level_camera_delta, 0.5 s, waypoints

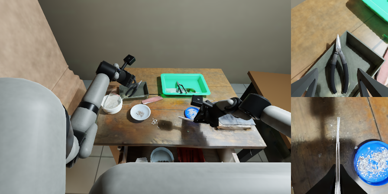R 232 543 372, -49 86 16, 30 -1 95, 6. L -78 499 599, 43 73 53, 76 2 -65, 57. Base. Camera 595, 0 72 69, 100 0 0

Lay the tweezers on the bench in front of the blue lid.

R497519497499498501494 L500500500500500500501
